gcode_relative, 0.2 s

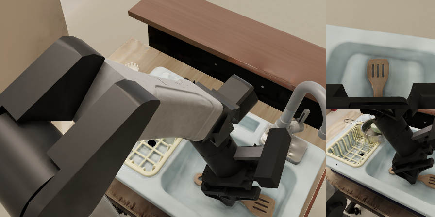R 225 -104 39, 8 -60 -79, -99 -17 2, 38. Camera -42 -138 629, 49 34 -80, 57 -82 0

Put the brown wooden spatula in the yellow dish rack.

G91 G1 X-0.3 Y0.1 Z0.0 A0.1 B0.1 C0.0 S36.8
